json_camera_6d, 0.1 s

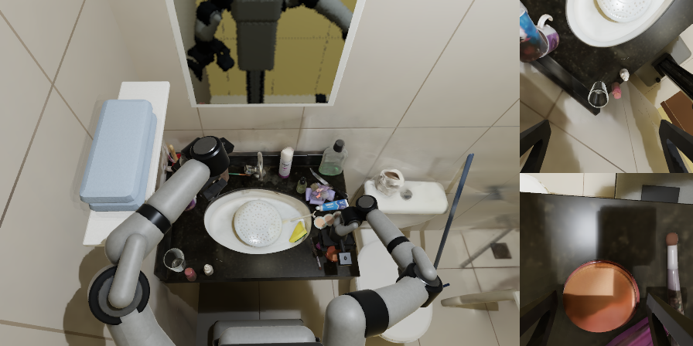R 264 280 1194, 1 73 68, -100 6 -5, 72. L -151 35 880, 1 49 87, 74 58 -33, 89. Camera 1196, 1 -49 -87
{"right": {"position": [0.264, 0.280, 1.194], "rotation": [0.074, 0.682, -0.728, -0.997, 0.057, -0.048], "gripper": 0.072}, "left": {"position": [-0.151, 0.035, 0.880], "rotation": [0.672, -0.648, 0.357, 0.740, 0.585, -0.332], "gripper": 0.089}}

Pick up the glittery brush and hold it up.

{"right": {"position": [0.265, 0.279, 1.192], "rotation": [0.076, 0.678, -0.731, -0.997, 0.065, -0.043], "gripper": 0.073}, "left": {"position": [-0.146, 0.037, 0.881], "rotation": [0.684, -0.637, 0.356, 0.730, 0.592, -0.341], "gripper": 0.049}}
